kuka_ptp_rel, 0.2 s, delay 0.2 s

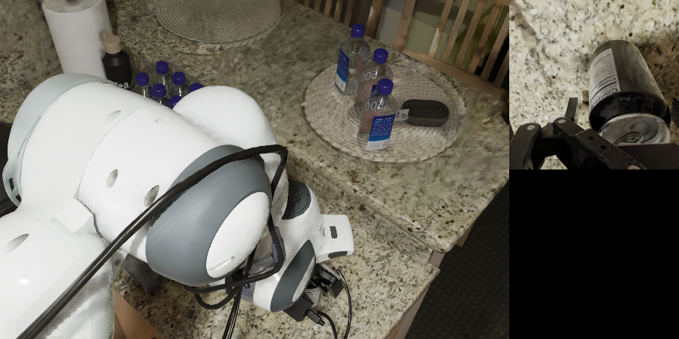R joints -6 23 -2 -144 -9 183 14, 518 -66 83, 26 -5 -97, 19 98 0, 88. Camera 4 -232 985, 59 32 -74, 48 -88 0

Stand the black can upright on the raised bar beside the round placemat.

PTP_REL {A1 0.10, A2 0.15, A3 -0.08, A4 0.09, A5 0.01, A6 0.08, A7 0.07}
GRIP(84.4)
